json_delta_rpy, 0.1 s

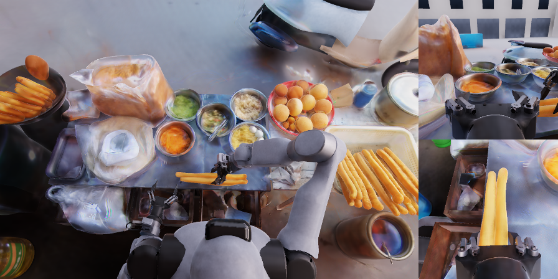R 372 36 64, -8 49 -87, 100 7 -6, 59. L 309 238 178, 96 -16 -24, -17 -99 0, 90. Camera 13 34 1264, 43 1 -90, 3 -100 0

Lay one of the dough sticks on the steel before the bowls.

{"right": {"position": {"x": -0.5, "y": 0.1, "z": -4.4}, "rotation": {"roll": 0.1, "pitch": 0.1, "yaw": -0.1}, "grip": 0.61}}
